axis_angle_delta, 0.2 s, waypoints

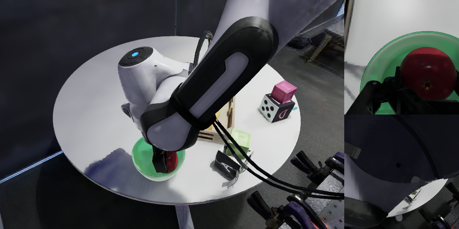R 508 264 54, -9 -12 -99, -80 60 0, 71. Camera 202 473 613, 56 -43 -71, -60 -80 1

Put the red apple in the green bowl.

position: 0.6 -0.1 -0.6; rotation: -0.74 -0.66 -0.09 0.5; gripper: 3.1
